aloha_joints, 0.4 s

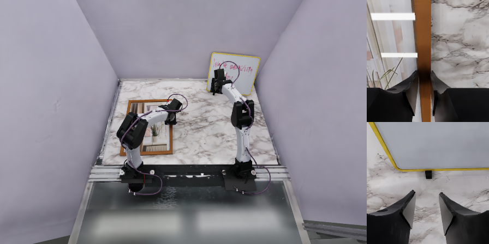R joints 12 135 117 -31 12 16, 584 -210 80, 67 -6 -74, -15 -99 -5, 41. L joints -34 105 67 -31 -15 -33, 333 115 31, 45 2 -89, 4 -100 -1, 20. Camera -187 38 959, 49 -1 -87, 0 -100 1
[-0.597, 1.833, 1.178, -0.532, -0.266, -0.585, 0.23, 0.210, 2.354, 2.044, -0.537, 0.202, 0.279, 0.47]

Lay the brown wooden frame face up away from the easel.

[-0.593, 1.837, 1.176, -0.474, -0.281, -0.567, 0.00, 0.220, 2.370, 2.086, -0.519, 0.266, 0.261, 0.47]
